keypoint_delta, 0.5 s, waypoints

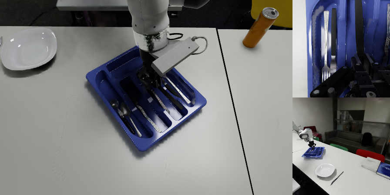R 38 525 320, 12 98 -17, -75 -2 -66, 12. Camera 610, 0 89 45, 100 -1 0

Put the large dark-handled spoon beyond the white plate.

R496488513489502500507503517
